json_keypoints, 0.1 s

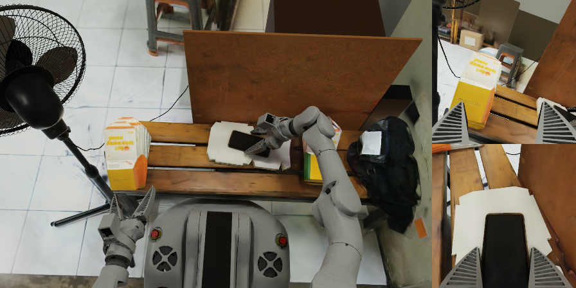R 649 -112 34, 15 56 -82, 97 -26 -1, 82. L 352 269 227, 93 2 -38, 14 -94 31, 119. Camera -17 -9 1348, 44 2 -90, 5 -100 0
{"right": {"points": [631.0, -178.3, 132.2, 599.5, -98.2, 34.3, 697.7, -124.8, 33.8]}, "left": {"points": [241.3, 266.7, 272.4, 362.4, 203.5, 248.7, 342.4, 334.0, 205.5]}}

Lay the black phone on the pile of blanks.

{"right": {"points": [630.9, -178.0, 133.2, 592.4, -96.1, 35.2, 704.9, -126.6, 34.8]}}
